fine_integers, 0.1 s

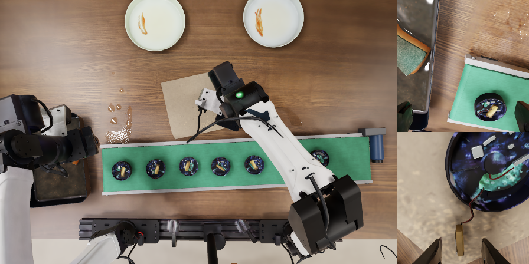R 354 -58 26, 0 0 -100, 94 -34 0, 33. L 255 333 138, -1 0 -100, 31 -95 0, 82. Camera 288 32 749, 1 0 -100, 0 -100 0
35363,-5766,2579,25727,17999,-43,3328,25542,33311,13783,30992,4980,-196,8215

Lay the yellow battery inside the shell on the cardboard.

35204,-5673,2079,25646,18144,-245,3260,25563,33313,13779,30993,4975,-188,8290
